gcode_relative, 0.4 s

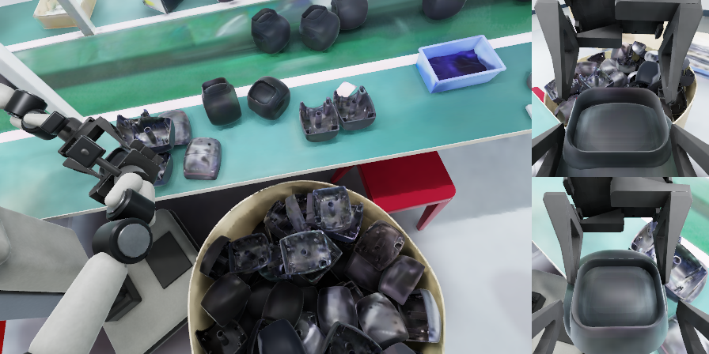R 292 -54 227, -15 82 -55, 96 24 10, 89. L 281 -12 213, 26 -94 -20, -96 -25 -9, 82. Camera 408 -480 752, 18 36 -92, 77 -63 -10

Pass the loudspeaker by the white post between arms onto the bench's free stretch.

T1 G91 G1 X-1.6 Y5.2 Z-5.6 A0.0 B-0.1 C0.1 S90.0
T2 G91 G1 X0.0 Y0.0 Z0.0 A0.0 B0.0 C0.0 S40.8
